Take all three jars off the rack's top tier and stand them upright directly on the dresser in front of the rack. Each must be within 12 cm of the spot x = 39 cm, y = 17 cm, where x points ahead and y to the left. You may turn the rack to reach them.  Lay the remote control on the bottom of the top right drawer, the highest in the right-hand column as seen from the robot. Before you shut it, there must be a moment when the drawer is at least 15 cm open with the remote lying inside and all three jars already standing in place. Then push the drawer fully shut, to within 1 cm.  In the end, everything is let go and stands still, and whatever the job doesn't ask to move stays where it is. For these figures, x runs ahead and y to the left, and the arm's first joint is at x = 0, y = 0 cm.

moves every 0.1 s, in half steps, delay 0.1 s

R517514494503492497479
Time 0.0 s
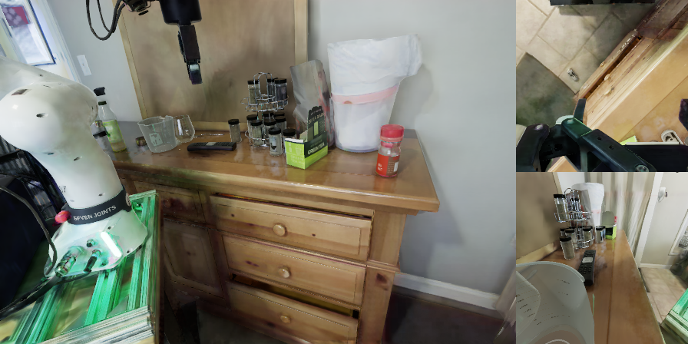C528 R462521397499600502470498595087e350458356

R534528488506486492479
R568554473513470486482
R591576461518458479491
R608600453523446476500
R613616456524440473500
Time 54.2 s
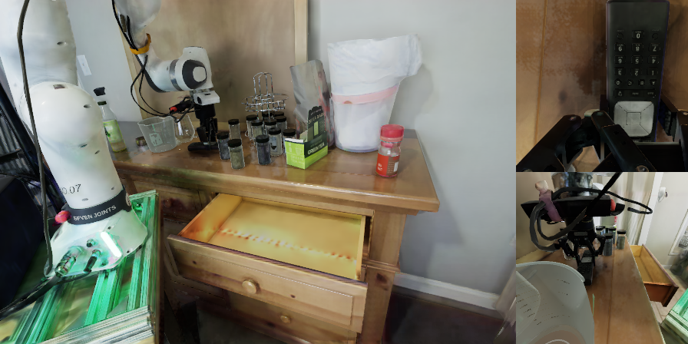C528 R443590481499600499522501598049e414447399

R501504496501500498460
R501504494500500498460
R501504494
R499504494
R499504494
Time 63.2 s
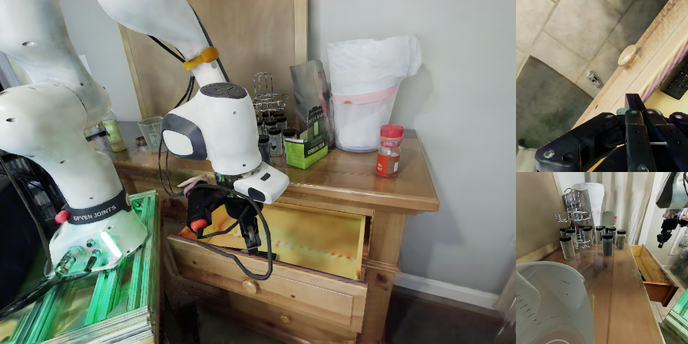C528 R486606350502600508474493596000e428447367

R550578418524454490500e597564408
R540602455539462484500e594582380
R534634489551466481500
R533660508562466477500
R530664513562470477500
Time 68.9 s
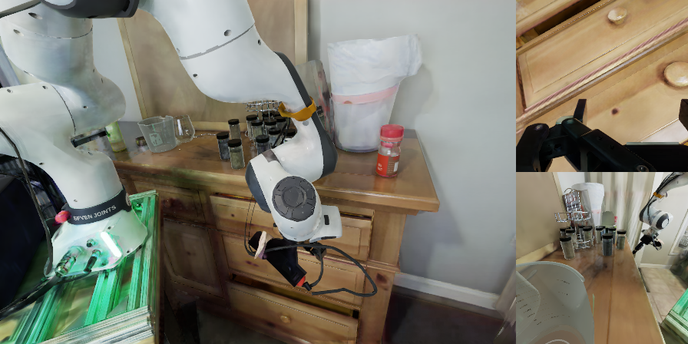C528 R515629385509580560432461562087e458475343

R505506503
R505506503
R505506503
R505504503
R505504503
R505504503
R505504503
R505504503
R505504503
R504504501
R504504501
R504504499
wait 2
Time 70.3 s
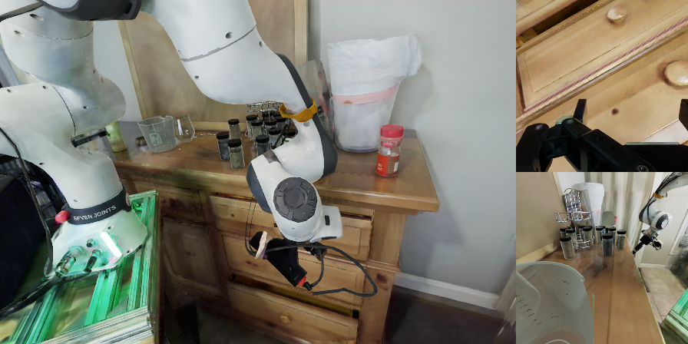C528 R515629385509579560432460562087e458475343

hold
hold
hold
hold
hold
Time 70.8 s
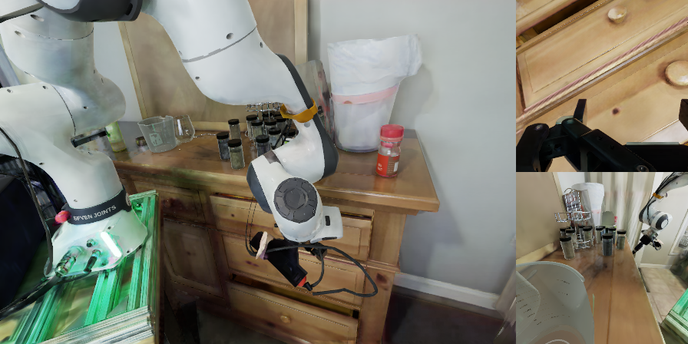C528 R515629385509579560432460562087e458475343

hold
hold
hold
hold
hold
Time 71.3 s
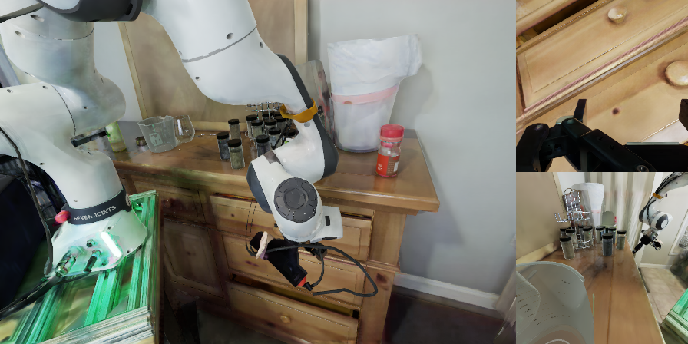C528 R515629385509579560432460562087e458475343

hold
hold
hold
hold
hold
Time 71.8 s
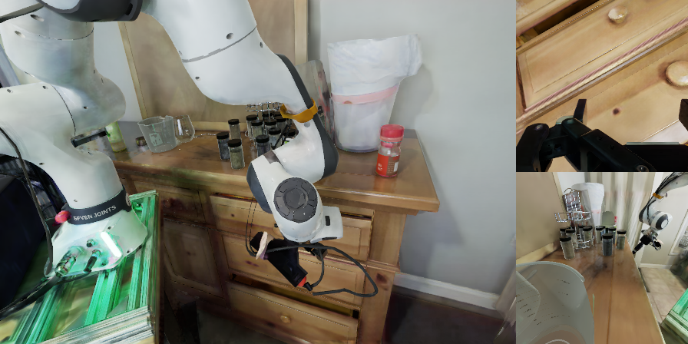C528 R515629385509580560432461562087e458475343

done
